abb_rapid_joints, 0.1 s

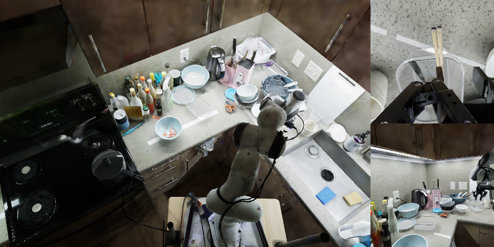R joints -14 31 -23 -100 22 140 -9, 593 -401 149, 19 -8 -98, 61 79 5, 45. Camera -256 219 1456, 53 0 -85, 1 -100 0
MoveAbsJ [-14.5,31.2,-22.6,-100.2,22.0,139.6,-9.1], vmax, fine, tool0;
g_MoveTo 44.5;

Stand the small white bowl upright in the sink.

MoveAbsJ [-12.1,30.2,-23.6,-101.6,25.9,139.8,2.9], vmax, fine, tool0;
g_MoveTo 43.6;
